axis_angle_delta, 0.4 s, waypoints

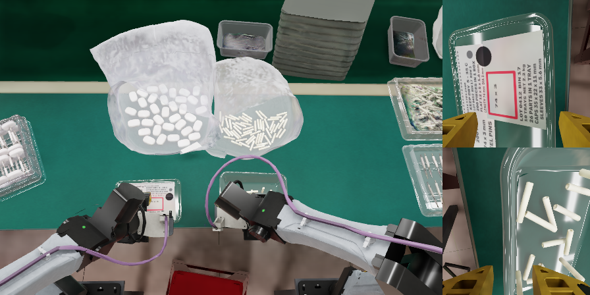R 190 -110 40, 28 -4 -96, 96 0 28, 26. L 195 158 35, 39 -30 -87, -91 2 -41, 59. Camera 8 4 869, 40 -4 -91, -1 -100 3

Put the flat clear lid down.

right position: -0.4 0.5 0.6; rotation: 0.90 0.33 0.28 2.3; gripper: 2.6
left position: 0.0 0.5 0.2; rotation: 0.46 -0.61 0.65 1.3; gripper: 6.7
